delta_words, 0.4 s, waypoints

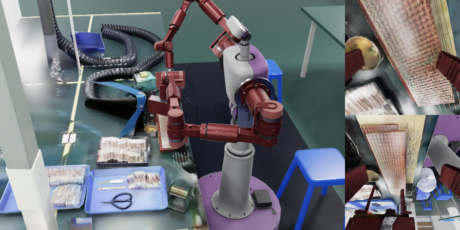R -7 1154 1838, 4 91 -41, 100 -1 8, 92. L -44 1209 1683, 0 100 8, 94 3 -34, 92. Camera 1284, 0 56 83, 100 0 0

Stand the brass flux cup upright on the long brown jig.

R right 5 up 11 away 7 tipaway 0 L left 13 up 10 near 6 tipnear 3 cw 15 tipleft 3 close 74
